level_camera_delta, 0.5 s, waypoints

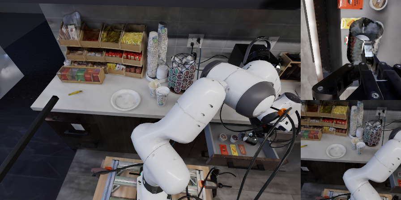R 637 815 454, 2 100 3, 9 -3 100, 15. Camera 852, 0 74 67, 100 0 0

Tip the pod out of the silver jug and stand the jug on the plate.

R487546502492499447485
